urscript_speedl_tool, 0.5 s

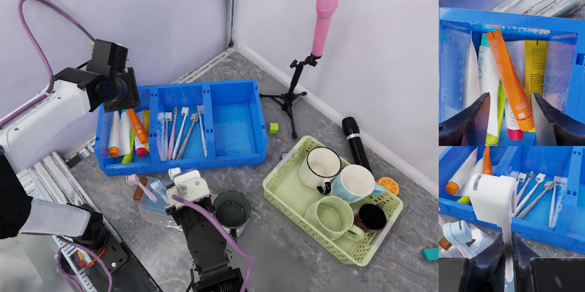R -80 559 210, -39 10 92, 92 -1 39, 6. L -253 632 463, -12 79 61, 98 0 19, 39. Camera 767, 0 89 46, 100 0 0

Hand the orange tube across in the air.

speedl(in_tool([0.003, 0.001, 0.001, 0.00, 0.01, -0.01]), a=5) # right
rq_move(255) # right
speedl(in_tool([-0.015, 0.000, 0.027, 0.00, 0.00, 0.00]), a=5) # left
rq_move(134) # left
